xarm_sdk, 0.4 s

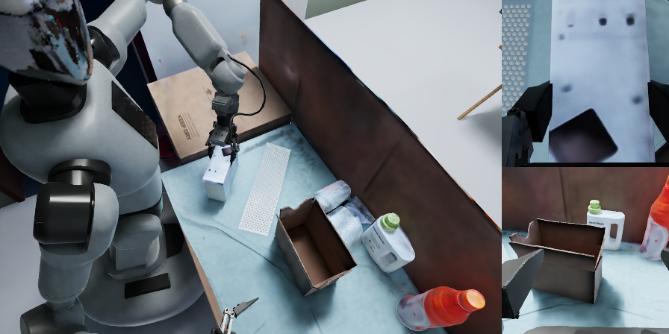R 302 -437 324, 88 40 -26, 41 -91 -1, 98. L 272 78 126, -25 -47 -85, -88 47 0, 68. Camera 247 -478 1005, 12 50 -86, 97 -23 0
right.set_servo_cartesian([302.5, -437.2, 324.1, -178.2, -75.2, 22.4])
right.set_gripper_position(850)
left.set_servo_cartesian([271.5, 77.8, 126.4, 179.7, -31.9, -117.6])
left.set_gripper_position(588)

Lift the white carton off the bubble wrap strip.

right.set_servo_cartesian([323.3, -424.7, 333.9, -185.9, -71.1, 36.1])
right.set_gripper_position(718)
left.set_servo_cartesian([271.5, 77.7, 125.7, 179.7, -31.9, -117.6])
left.set_gripper_position(750)
